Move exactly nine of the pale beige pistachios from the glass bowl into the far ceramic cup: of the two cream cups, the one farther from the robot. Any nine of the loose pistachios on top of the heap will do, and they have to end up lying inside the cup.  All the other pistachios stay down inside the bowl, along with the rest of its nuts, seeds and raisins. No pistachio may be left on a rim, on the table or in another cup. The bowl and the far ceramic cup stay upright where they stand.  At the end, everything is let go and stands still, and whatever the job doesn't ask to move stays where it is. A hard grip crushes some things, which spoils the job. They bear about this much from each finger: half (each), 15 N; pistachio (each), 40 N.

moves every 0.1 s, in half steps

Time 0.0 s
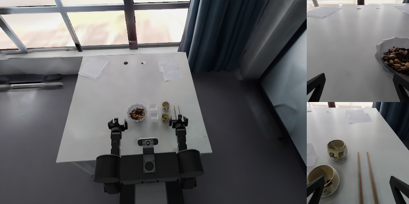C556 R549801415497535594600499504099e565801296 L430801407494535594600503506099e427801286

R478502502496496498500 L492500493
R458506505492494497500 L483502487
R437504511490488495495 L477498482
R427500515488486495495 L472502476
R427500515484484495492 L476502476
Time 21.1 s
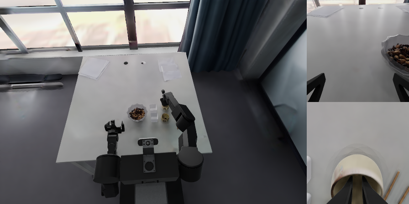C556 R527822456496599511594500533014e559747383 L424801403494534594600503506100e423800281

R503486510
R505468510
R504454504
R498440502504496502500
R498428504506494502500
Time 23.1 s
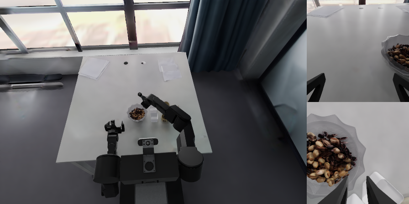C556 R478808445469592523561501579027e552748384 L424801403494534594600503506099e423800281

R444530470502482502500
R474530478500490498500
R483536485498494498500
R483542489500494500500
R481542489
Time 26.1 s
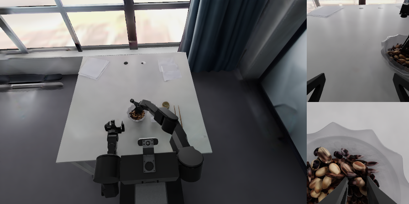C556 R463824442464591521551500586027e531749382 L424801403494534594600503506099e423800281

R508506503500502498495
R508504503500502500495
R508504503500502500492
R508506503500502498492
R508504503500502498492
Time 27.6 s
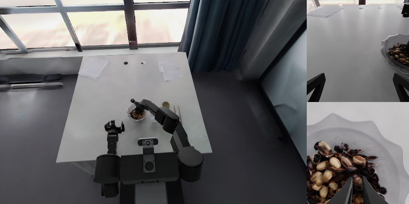C556 R467822441469593519552500585014e534749383 L424801403494534594600503506099e423800281

R499426514505500508500
R475446512507496509500
R468460506503494508500
R471462508504496506500
R477464510504500506500
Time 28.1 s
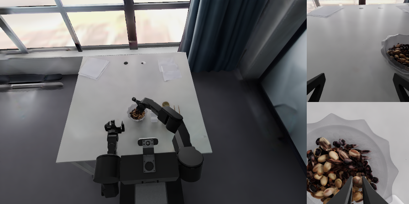C556 R469818442468593520552500585014e539749384 L424801403494534594600503506099e423800281

R477464510504498506500
R480472505504498506500
R486484501
R492494497
hold
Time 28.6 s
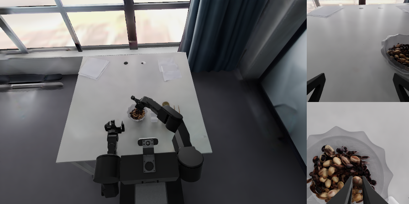C556 R466814443466591521552499586014e540747384 L424801403494534594600503506099e423800281

hold
R524494504498504498500
R548486507496510496500
R571484517496516496500
R587490520494520496500
R583494516492524493500
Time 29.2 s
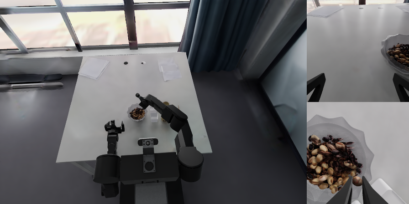C556 R478810446472594521562501579014e548747384 L424801403494534594600503506099e423800281

R573496511492524493500
R572498509492524493500
R578502508490526493500
R582506508490528493500
R582508508490528493500
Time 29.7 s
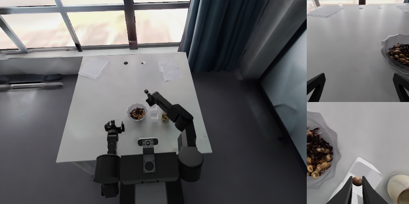C556 R495807450482596520579502562014e557747384 L424801403494534594600503506099e423800281

R578508506488526493500
R580510508489526491500
R581508510491526491500
R585506512491528491500
R589504515492526493500
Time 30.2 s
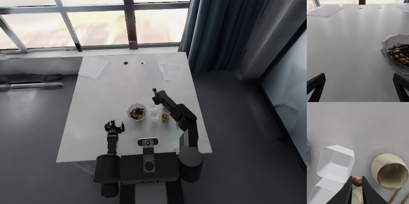C556 R511807451491599514590501544014e562746383 L424801403494534594600503506099e423800281

R587502516494522494500
R565498515496516494500
R555504514498512496500
R547508511498508498500
R553512510496510496500
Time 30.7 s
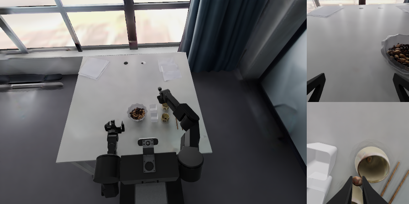C556 R521808453495599512593501537014e566745383 L424801403494534594600503506099e423800281

R549510510498510496500
R537512509498506498500
R527516508e502486504
R525518508500506498500e498488506
R529518508501504492500
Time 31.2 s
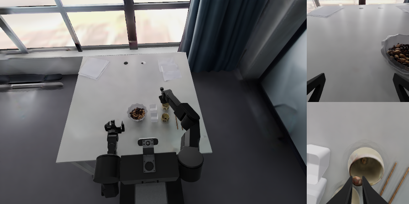C556 R524810454494599512594502534014e566744383 L424801403494534594600503506099e423800281

R526520504498504494500
R524522504498504494500
R514518501
R510512499
R510510499
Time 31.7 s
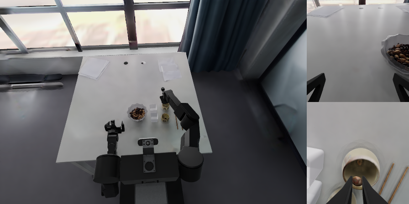C556 R526813455495599512594501533014e565744383 L424801403494534594600503506099e423800281

R512510499
R512510499
R512510499
R508506499
R504504498
R504504498
R502502498
R502502500
hold
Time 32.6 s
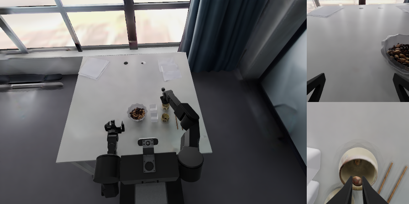C556 R527813455496599512595500533014e565744383 L424801403494534594600503506099e423800281

hold
hold
hold
R500514500
R500526502
R500532502
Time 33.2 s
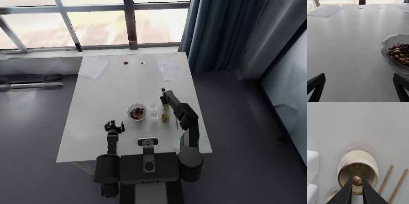C556 R527816456496599513594500533014e564744384 L424801403494534594600503506099e423800281

R502536500
R504534498
R506532496
R506522494498502500514
R505514492498502500506
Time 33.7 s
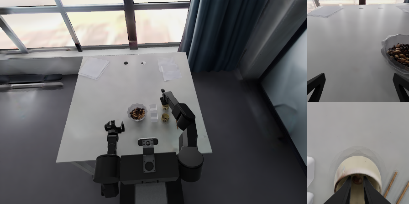C556 R527820457496599513595499533020e559745384 L424801403494534594600503506099e423800281

R503512492
R503512492
R503510492
R502510494
R502508496
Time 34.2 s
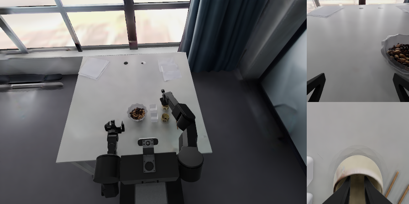C556 R527821456496599513595499533020e559745384 L424801403494534594600503506099e423800281

R506496502
R507490509
R507470511
R505450508
R495424512
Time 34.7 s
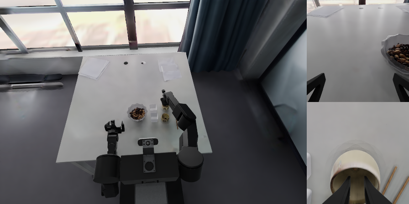C556 R529819455498600509595499531020e561745384 L424801403494534594600503506099e423800281

R491410513506496504500
R461424507507494509500
R436446497505494510500
R421470484503494510500
R413484480503494510500
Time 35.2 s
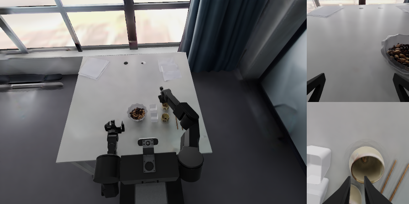C556 R521809454495599512595501532020e564743384 L424801403494534594600503506099e423800281

R408492473501490512500
R410500467499490512500
R416500470499494514500
R416496472499494514500
R416496470499492514500
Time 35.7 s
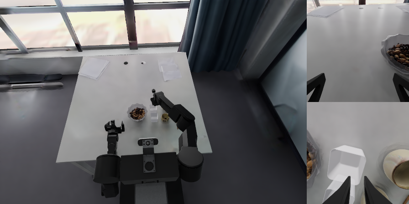C556 R503810447488599511593508536020e558747383 L424801403494534594600503506099e423800281

R414498470499492514500
R416498470499494514500e470504502
R418498470499494514500e468504502
R424496472501490508500
R420496470501492510500
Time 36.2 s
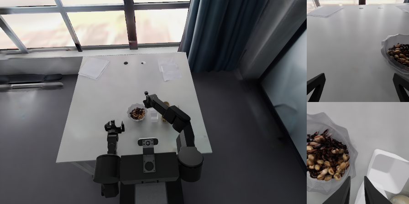C556 R486810441478597510590516540020e551749383 L424801403494534594600503506099e423800281

R418502466499494510500
R418502466497494510500
R422500468499494510500
R430502473499496508500
R457506481498498506500
